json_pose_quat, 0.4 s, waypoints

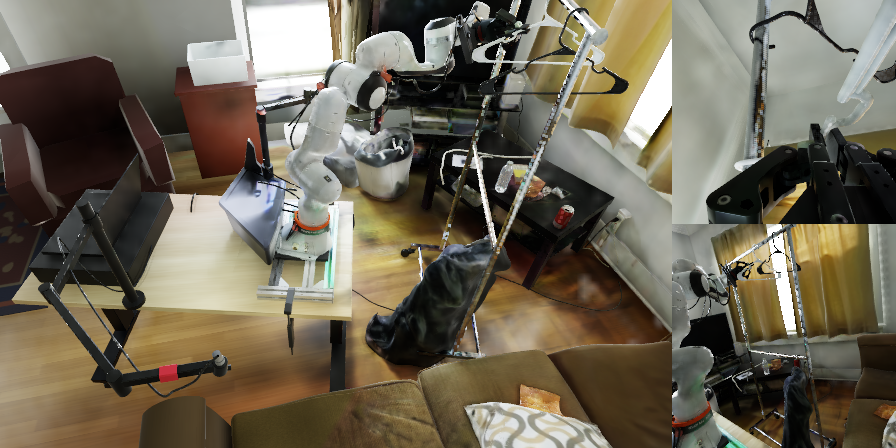R 648 236 1092, 60 -74 31, 45 -1 -90, 6. Camera 138 -1131 1560, -4 72 -70, 100 5 0
{"arm": {"position": [0.648, 0.236, 1.092], "rotation": [0.398, -0.099, 0.579, -0.705], "gripper": 0.006}}

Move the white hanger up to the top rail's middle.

{"arm": {"position": [0.645, 0.234, 1.087], "rotation": [0.398, -0.095, 0.585, -0.700], "gripper": 0.000}}
